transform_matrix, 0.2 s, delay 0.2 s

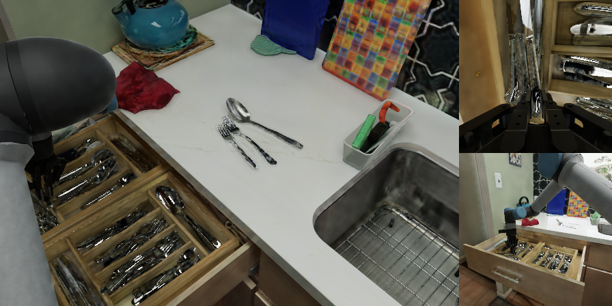R 678 172 -97, -30 17 -94, 33 -91 -27, 11. Camera -130 -3 716, 66 -27 -70, -38 -92 0
matrix: 0.895 0.331 -0.298 0.678 0.391 -0.905 0.168 0.172 -0.214 -0.267 -0.940 -0.097; gripper: 0.011

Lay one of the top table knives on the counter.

matrix: 0.896 0.332 -0.295 0.681 0.391 -0.905 0.168 0.170 -0.212 -0.266 -0.941 -0.055; gripper: 0.000
